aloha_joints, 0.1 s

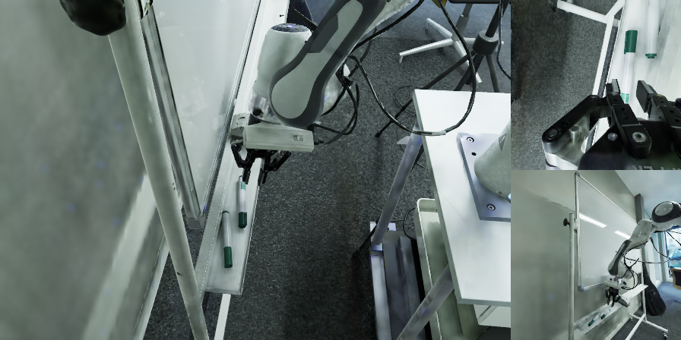R joints -7 28 12 -128 36 163 50, 572 67 85, 16 27 -95, 97 15 21, 29. Camera 513 692 846, 6 -65 -76, -100 -9 0
[-0.119, 0.495, 0.218, -2.235, 0.629, 2.851, 0.867, 0.32]

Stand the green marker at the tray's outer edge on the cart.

[-0.142, 0.545, 0.248, -2.201, 0.670, 2.889, 0.855, 0.33]
